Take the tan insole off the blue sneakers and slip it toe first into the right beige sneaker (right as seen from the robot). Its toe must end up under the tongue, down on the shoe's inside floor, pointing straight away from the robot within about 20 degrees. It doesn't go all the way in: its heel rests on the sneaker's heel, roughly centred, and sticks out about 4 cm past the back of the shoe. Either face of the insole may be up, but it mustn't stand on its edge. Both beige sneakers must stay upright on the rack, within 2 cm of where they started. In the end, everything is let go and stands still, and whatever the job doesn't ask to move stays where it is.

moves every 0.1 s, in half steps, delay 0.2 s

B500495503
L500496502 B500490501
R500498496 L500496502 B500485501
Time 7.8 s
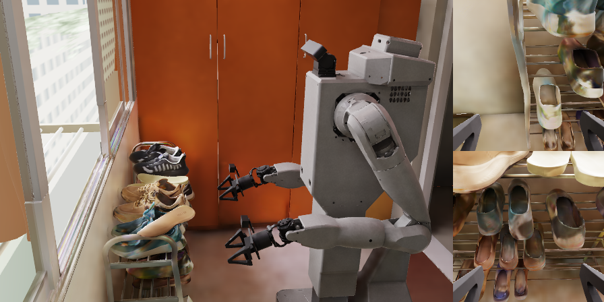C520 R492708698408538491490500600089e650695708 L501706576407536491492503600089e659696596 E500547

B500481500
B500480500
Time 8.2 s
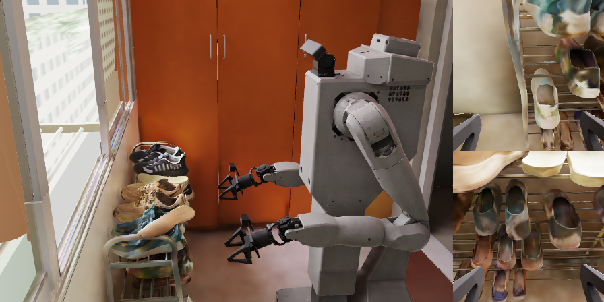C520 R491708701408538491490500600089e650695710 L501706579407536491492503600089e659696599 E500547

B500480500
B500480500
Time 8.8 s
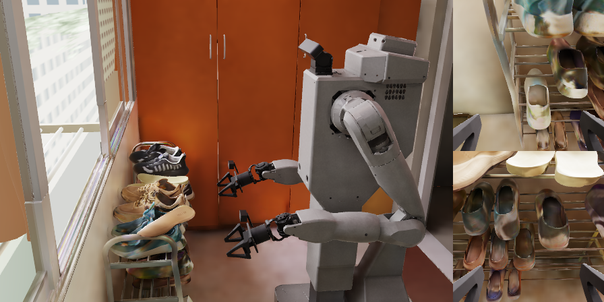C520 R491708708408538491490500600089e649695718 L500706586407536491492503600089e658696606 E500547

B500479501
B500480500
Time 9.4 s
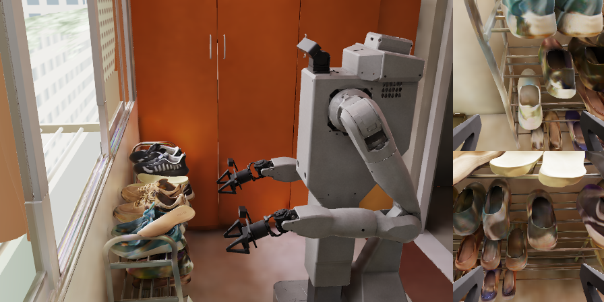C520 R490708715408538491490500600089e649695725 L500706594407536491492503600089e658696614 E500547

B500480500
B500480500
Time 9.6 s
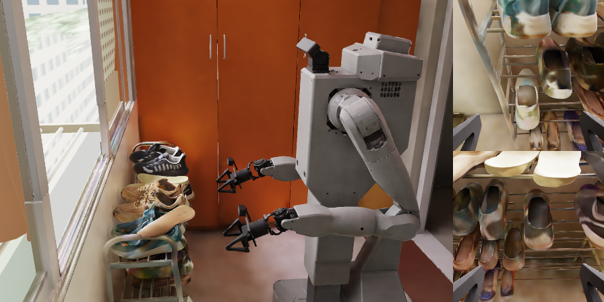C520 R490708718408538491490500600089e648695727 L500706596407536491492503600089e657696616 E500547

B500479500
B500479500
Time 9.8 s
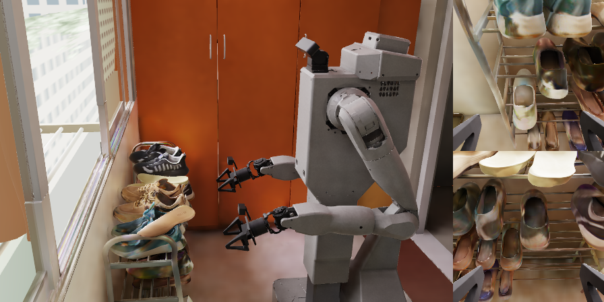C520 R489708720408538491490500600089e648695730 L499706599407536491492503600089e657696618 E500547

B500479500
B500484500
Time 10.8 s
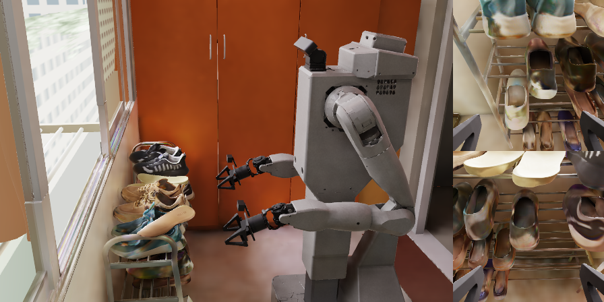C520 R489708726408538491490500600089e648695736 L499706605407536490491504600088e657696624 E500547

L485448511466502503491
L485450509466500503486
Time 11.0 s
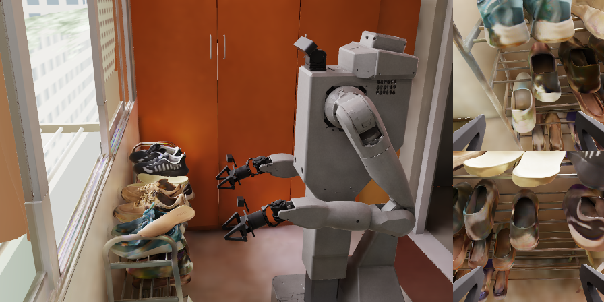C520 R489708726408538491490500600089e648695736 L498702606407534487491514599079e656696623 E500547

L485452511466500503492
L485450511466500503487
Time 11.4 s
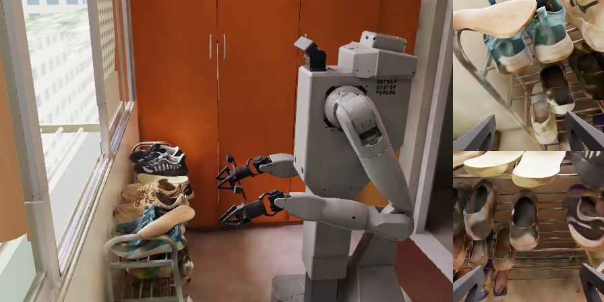C520 R489708726408538491490500600089e648695736 L495693609407529479491537593061e653697616 E500547

L485450509466500503491
L485450511466500503486
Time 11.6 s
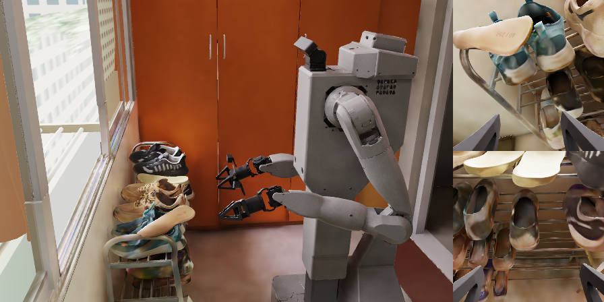C520 R489708726408538491490500600089e648695736 L494689610406526477491547588053e651698612 E500547

L485448509466500503492
L485448509466502503487e465506469
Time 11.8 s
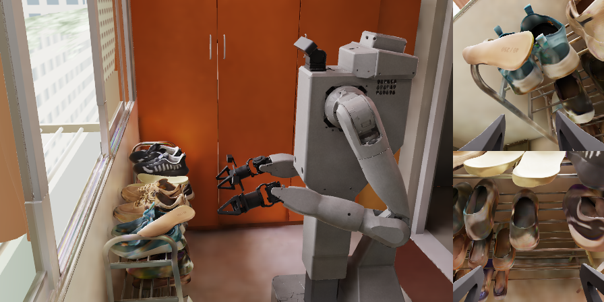C520 R489708726408538491490500600089e648695736 L493684611406522474491557581044e648698607 E500547

L485446509466502503492e466506477
L491470507482500502495
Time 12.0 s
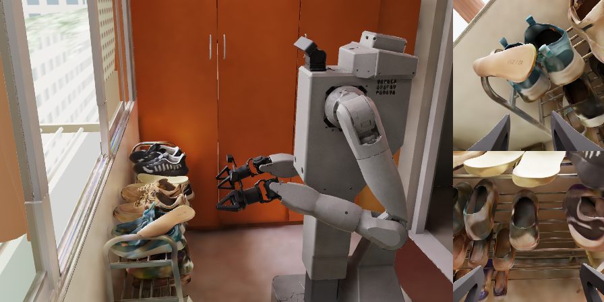C520 R489708726408538491490500600089e648695736 L492679612406518472491567574035e645698603 E500547

L495488506
hold
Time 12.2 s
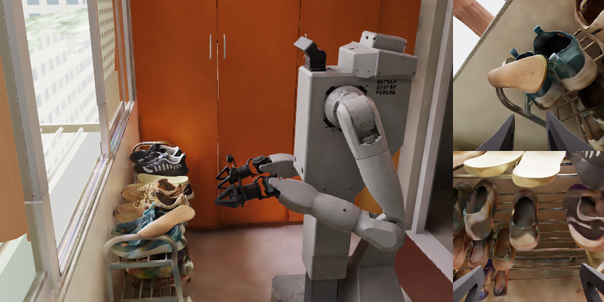C520 R489708726408538491490500600089e648695736 L490674613406514470490574566028e642699601 E500547

hold
hold
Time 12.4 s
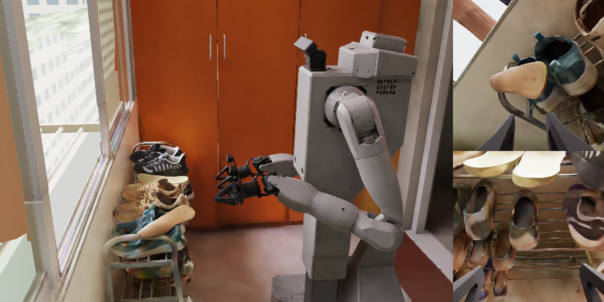C520 R489708726408538491490500600089e648695736 L490673614405514470490575566028e641699601 E500547

hold
L486514495486498503500
L473526491471496505500
L465536491463496507500e480506502
L463532492463496509500e479508514
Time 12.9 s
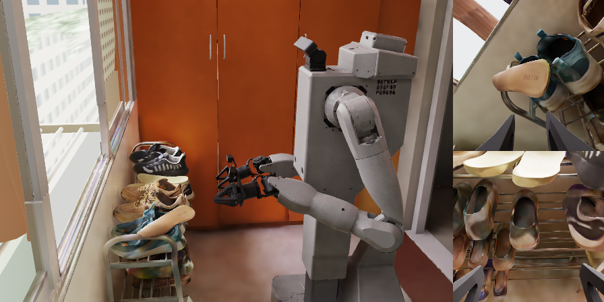C520 R489708726408538491490500600089e648695736 L489675612406511468488578561028e640699600 E500547

L465530491465494511500
L463534492465494509500
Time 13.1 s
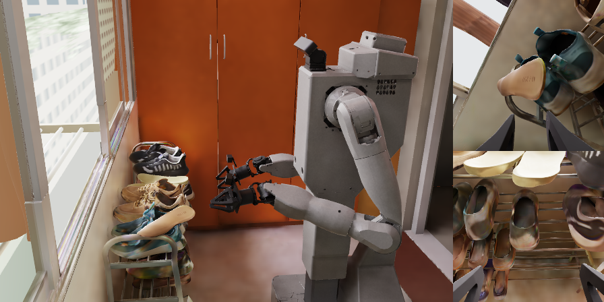C520 R489708726408538491490500600089e648695736 L486678611406504466486586549028e638699599 E500547

L461526492467496507500
L457522488471498507500e467510513
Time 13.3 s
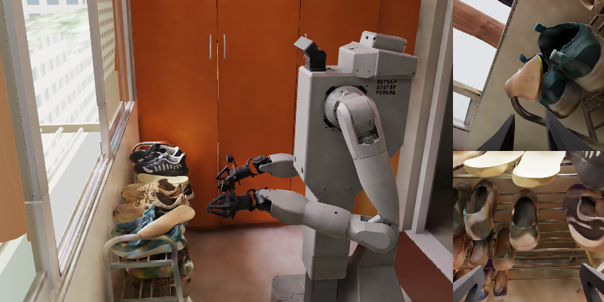C520 R489708726408538491490500600089e648695736 L483682610407497463481590539028e636700600 E500547

L457506486481500506500e468512523
L461502488494498501500
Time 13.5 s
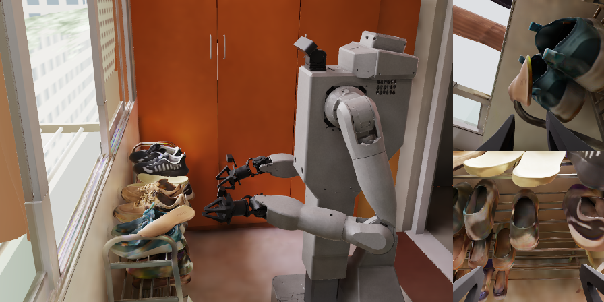C520 R489708726408538491490500600089e648695736 L479684609407490463479594528028e633701600 E500547

L466494495
L478490498
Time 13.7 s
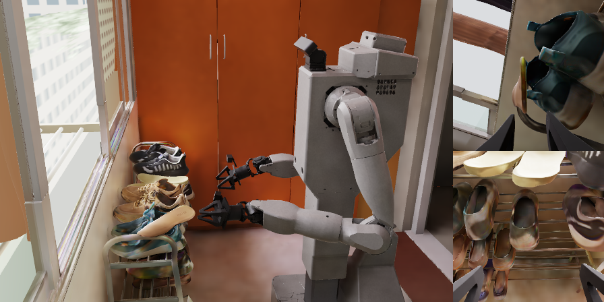C520 R489708726408538491490500600089e648695736 L475686607408487463478595522028e631701601 E500547

L482494496
L484498496e490506521
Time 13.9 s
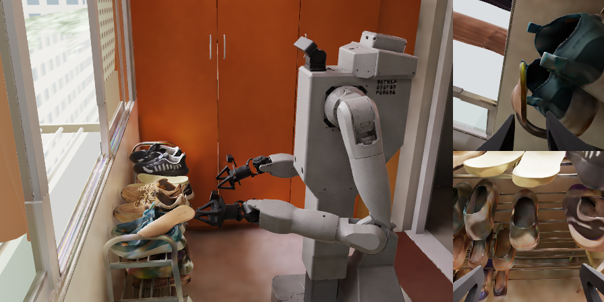C520 R489708726408538491490500600089e648695736 L472685607408487463477595523028e628702602 E500547

L482500496e490506525
L482494496
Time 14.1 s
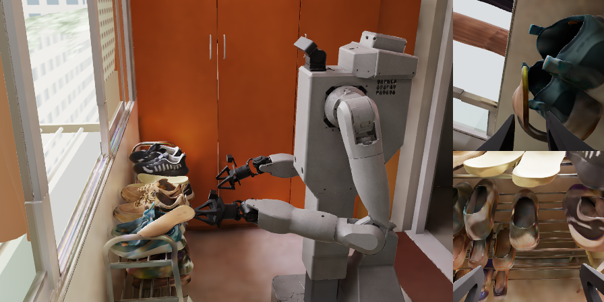C520 R489708726408538491490500600089e648695736 L471685606408487463478595522028e627702602 E500547

L484494502
L484494500
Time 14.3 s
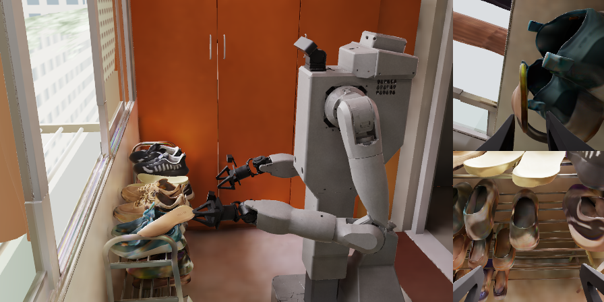C520 R489708726408538491490500600089e648695736 L470685605408487463477595522028e626703604 E500547

L486496499
L490496499
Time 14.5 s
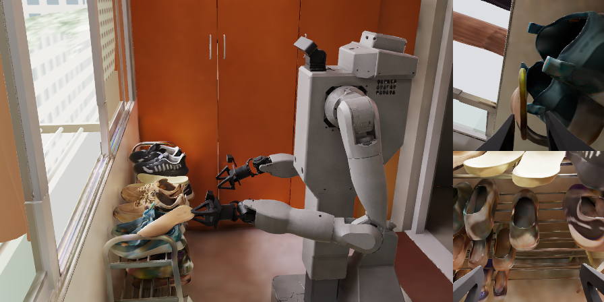C520 R489708726408538491490500600089e648695736 L469684605408487463477595523028e625703605 E500547

L494498501e497502512
L498500504e499502512
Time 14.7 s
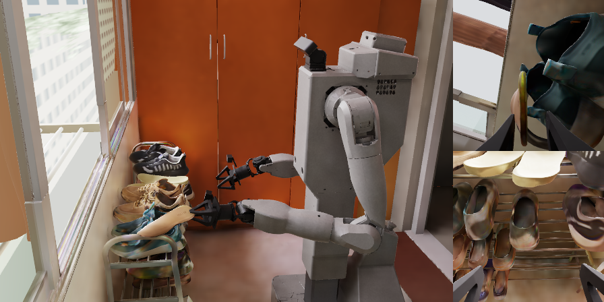C520 R489708726408538491490500600089e648695736 L468684605408487463477595522028e624703605 E500547

hold
hold
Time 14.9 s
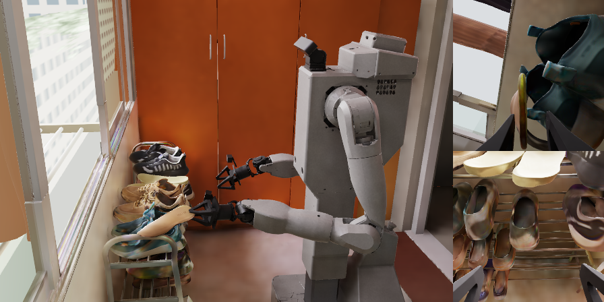C520 R489708726408538491490500600089e648695736 L467684605408487463477595522028e623703605 E500547

hold
hold
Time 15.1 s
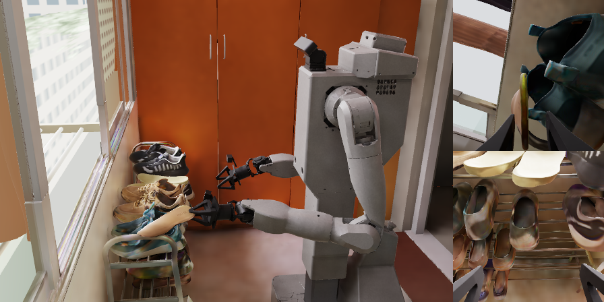C520 R489708726408538491490500600089e648695736 L467684605408487463477595522028e623703605 E500547

L500500502498500500471
L500500502500500500471
L500500500500500500484
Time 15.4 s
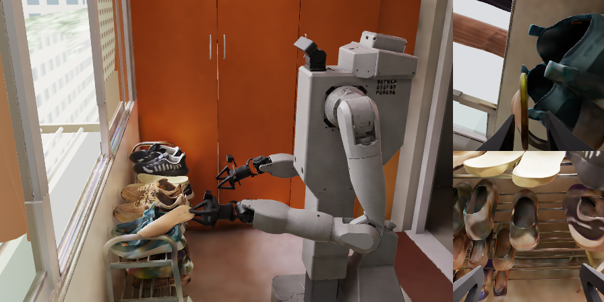C520 R489708726408538491490500600089e648695736 L467684605408486463477595522022e623703606 E500547

hold
hold
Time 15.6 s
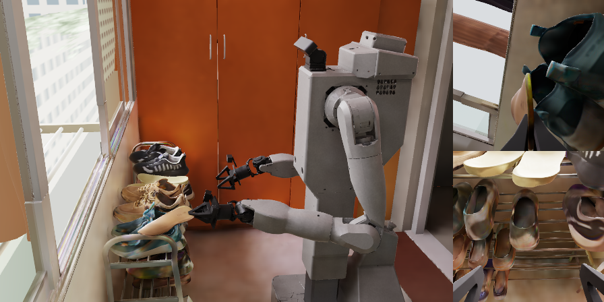C520 R489708726408538491490500600089e648695736 L467683605408486463477595521004e623703606 E500547

hold
hold
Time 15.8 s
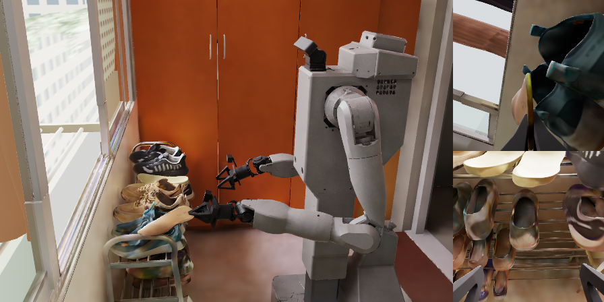C520 R489708726408538491490500600089e648695736 L467683605408486463477595521004e623703606 E500547

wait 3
L509468509500502498497
L521436516500506498497
L527420533500514496497
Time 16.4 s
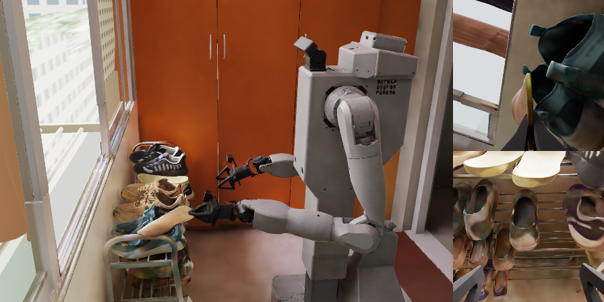C520 R489708726408538491490500600089e648695736 L467683605408487463478595522004e623703605 E500547

L529422533499516494497e515492467
L526436541501522488497e511490465
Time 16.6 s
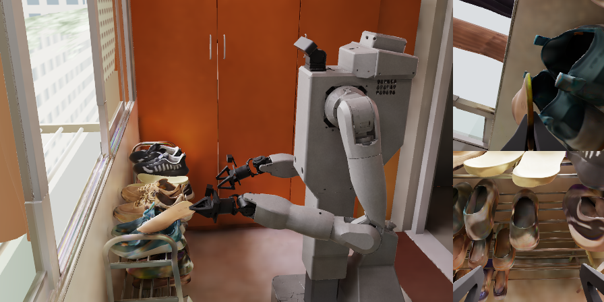C520 R489708726408538491490500600089e648695736 L468678608406491467482595525004e624703603 E500547

L525440549501528488497
L523442552501530486497
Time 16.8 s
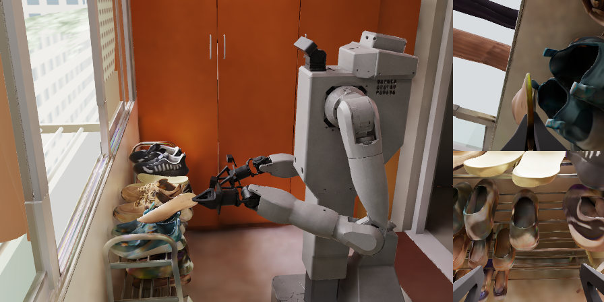C520 R489708726408538491490500600089e648695736 L471672612404495473488596526004e625702599 E500547

L521444550501530486497
L519440552501530488497
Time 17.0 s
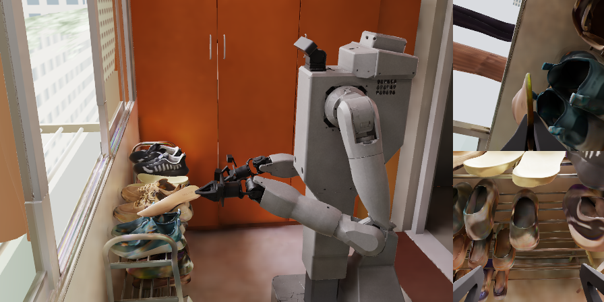C520 R489708726408538491490500600089e648695736 L473668617401503483497596529004e625701596 E500547

L519436552501530488497
L522440548503532488497
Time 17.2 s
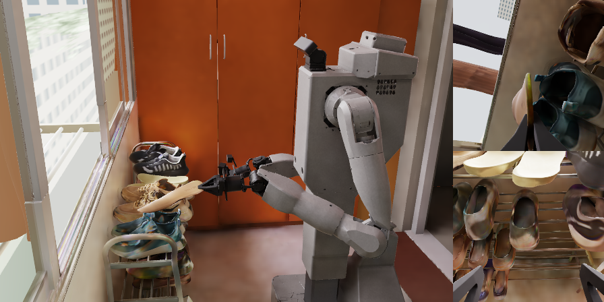C520 R489708726408538491490500600089e648695736 L475664622401510494508595530004e624699590 E500547

L522440540503530488497e463488462
L523444530501530488497
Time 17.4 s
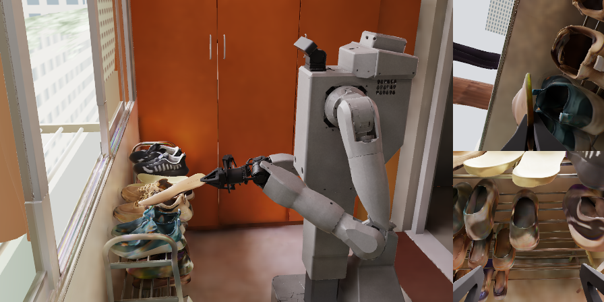C520 R489708726408538491490500600089e648695736 L478660629402517506518593531004e621698586 E500547

L524444524503530488497
L526446521503530488497
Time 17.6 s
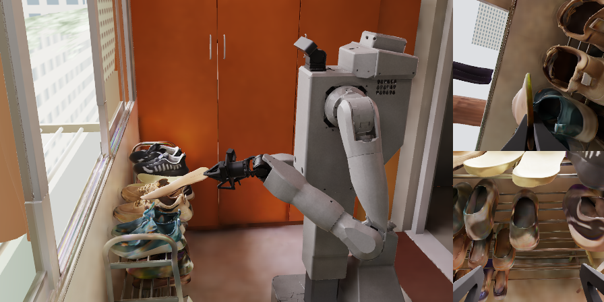C520 R489708726408538491490500600089e648695736 L480657633404524517528591530004e618697582 E500547

L526450519503528486497
L526450519503528488497
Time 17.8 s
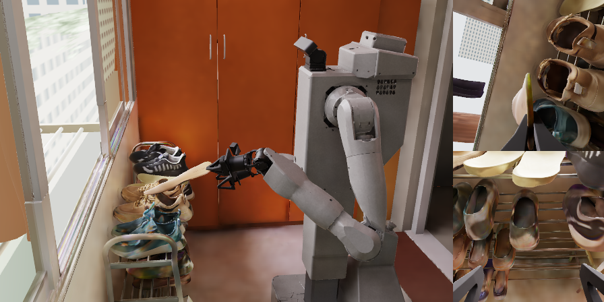C520 R489708726408538491490500600089e648695736 L483652636409529529537589528004e614695579 E500547

L525448516503528488497
L525450516503530488497
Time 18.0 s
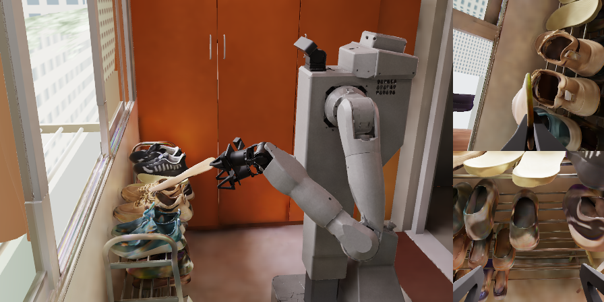C520 R489708726408538491490500600089e648695736 L486649639415535539546585525004e610694575 E500547

L524450518503530486497
L523450516503528488497
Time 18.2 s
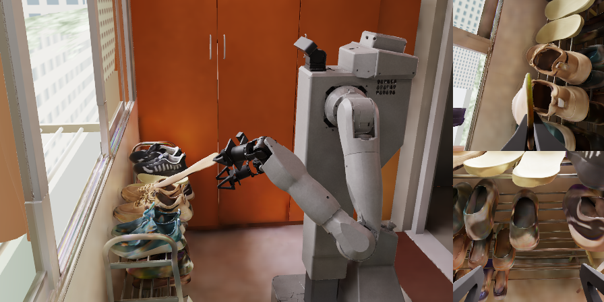C520 R489708726408538491490500600089e648695736 L490646641422539549554581521004e606692573 E500547

L522450518503528486497
L521452516503528486497
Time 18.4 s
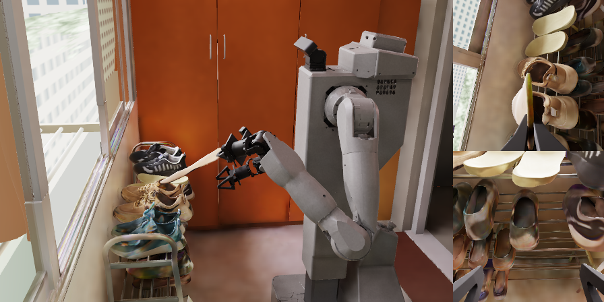C520 R489708726408538491490500600089e648695736 L493642643431543558562577515004e600690570 E500547

L521454516505528486497
L505466507502514496497
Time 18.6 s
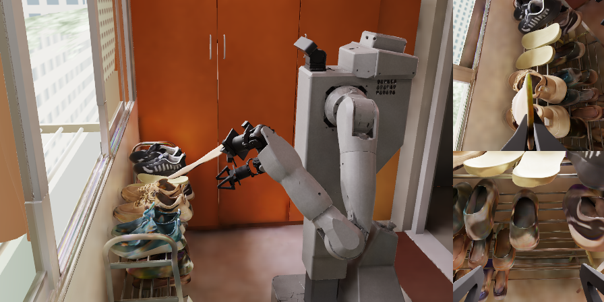C520 R489708726408538491490500600089e648695736 L497638646441547566568573509004e594688569 E500547

L494482499
L492494497
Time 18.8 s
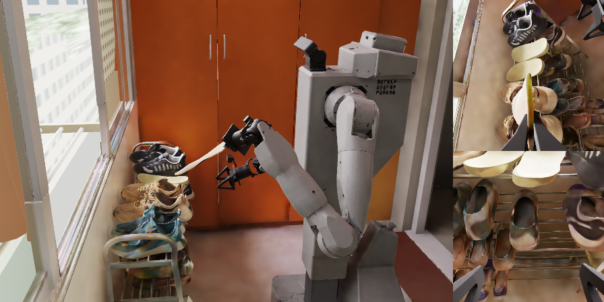C520 R489708726408538491490500600089e648695736 L499634648450549572572569503004e589687568 E500547

L494496497
L494498497
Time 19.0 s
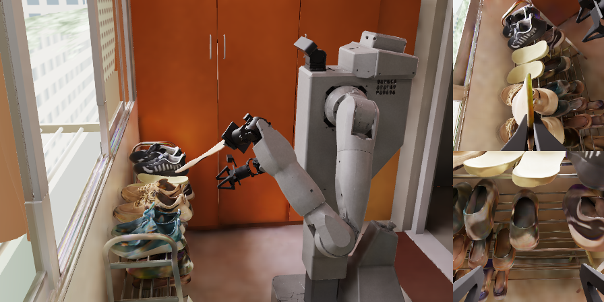C520 R489708726408538491490500600089e648695736 L499633648451549572572569503004e587686568 E500547

L496498498
hold
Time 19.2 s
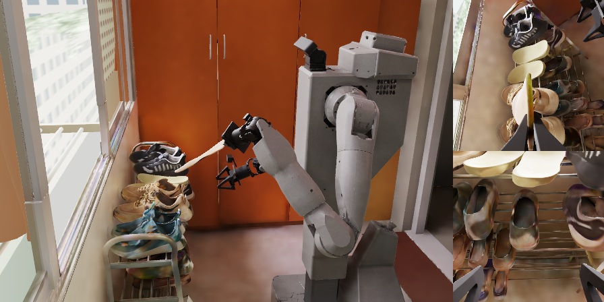C520 R489708726408538491490500600089e648695736 L499633647450548572572570503004e587686568 E500547

hold
hold
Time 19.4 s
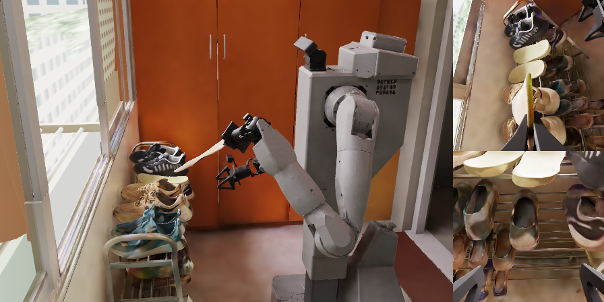C520 R489708726408538491490500600089e647695736 L498632647450548572571570503004e587686568 E500547

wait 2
L490504519499496492497
L478506536498492484497
L470512537499494486497
L466512523499496494497
